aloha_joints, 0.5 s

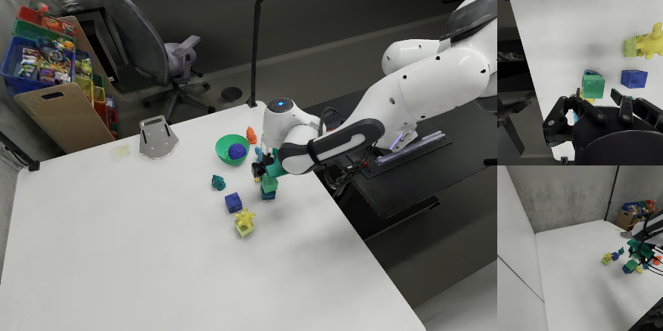R joints 61 49 -57 -131 71 137 46, 493 -26 129, 1 1 -100, 100 -8 1, 75. Camera 774 399 894, -24 -54 -81, -91 41 0
[1.064, 0.863, -1.003, -2.285, 1.246, 2.395, 0.810, 0.85]

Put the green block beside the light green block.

[0.986, 0.942, -0.900, -2.231, 1.327, 2.435, 0.770, 0.85]
